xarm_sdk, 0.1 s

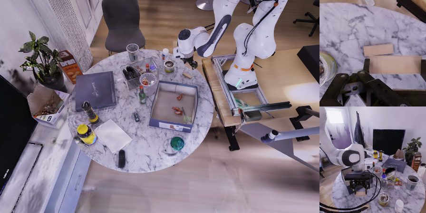R 299 -132 146, -26 -21 -94, -61 79 -1, 75. Camera 639 800 1136, -7 -53 -85, -99 13 0
arm.set_servo_cartesian([298.5, -132.2, 146.3, -179.7, -19.5, -142.4])
arm.set_gripper_position(717)

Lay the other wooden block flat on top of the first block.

arm.set_servo_cartesian([291.1, -156.0, 80.1, -179.9, -20.2, -135.3])
arm.set_gripper_position(332)
